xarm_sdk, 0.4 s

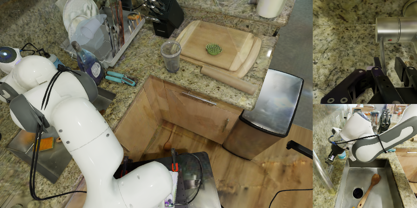R 653 604 298, 36 55 -75, -82 57 2, 30. Camera -30 -154 983, 49 7 -87, -12 -98 -15
arm.set_servo_cartesian([653.0, 603.9, 298.2, 178.7, 41.4, -125.4])
arm.set_gripper_position(286)

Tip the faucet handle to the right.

arm.set_servo_cartesian([676.1, 611.4, 289.1, 179.5, 42.2, -125.5])
